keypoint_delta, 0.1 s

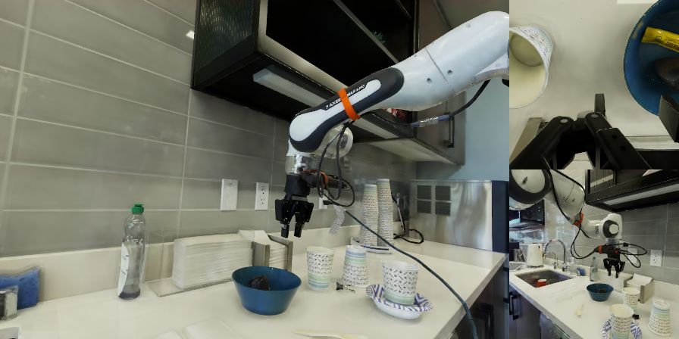R 113 119 715, -7 100 3, -78 -3 -63, 46. Camera 287, -1 -8 100, 100 -7 0

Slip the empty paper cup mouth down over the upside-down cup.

R549502539514501465501500518
